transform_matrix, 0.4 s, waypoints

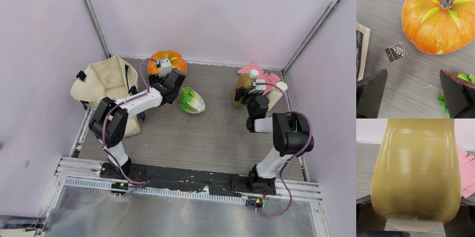R 458 -264 131, 99 11 -7, 11 -99 1, 73. L 418 164 176, 83 37 -42, 41 -91 1, 86. Camera -196 45 929, 49 3 -87, 9 -100 2
right matrix: 0.066 0.107 0.992 0.458 0.012 -0.994 0.106 -0.264 0.998 0.005 -0.067 0.131; gripper: 0.073
left matrix: 0.377 0.411 0.830 0.418 0.183 -0.912 0.368 0.164 0.908 0.013 -0.418 0.176; gripper: 0.086

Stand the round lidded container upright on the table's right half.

right matrix: 0.113 0.086 0.990 0.449 0.011 -0.996 0.085 -0.269 0.994 0.001 -0.114 0.097; gripper: 0.033
left matrix: 0.363 0.518 0.774 0.423 0.204 -0.855 0.477 0.186 0.909 -0.015 -0.416 0.151; gripper: 0.087
